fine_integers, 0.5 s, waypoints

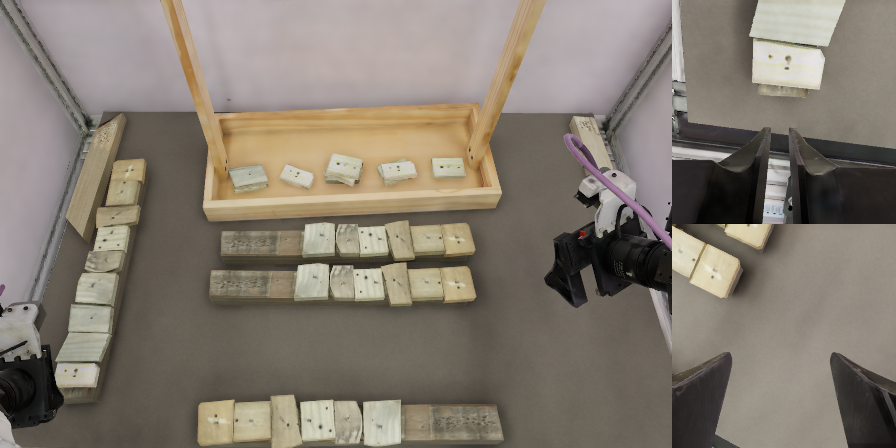R 312 -331 197, 60 35 -72, 50 -86 0, 80. L 138 428 104, 47 7 -88, 13 -99 -1, 16. Camera -20 6 875, 51 1 -86, 1 -100 -1
31220,-33100,19718,-26497,-7158,-10666,8015,13777,42790,10449,-30001,-1866,-7529,1610

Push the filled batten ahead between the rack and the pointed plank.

31206,-33097,19722,-26501,-7146,-10666,8032,12695,42422,5626,-30106,-1157,-8214,1552
